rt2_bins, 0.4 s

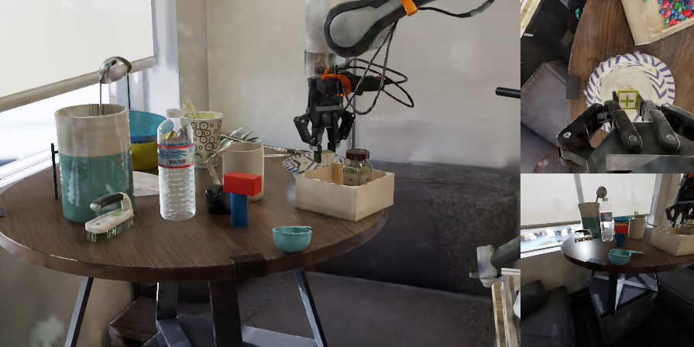R 454 -117 53, 0 0 -100, 77 64 0, 30. Camera 215 1449 461, 23 -94 -27, -97 -23 -1

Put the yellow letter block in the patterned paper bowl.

0 126 129 115 128 128 128 254
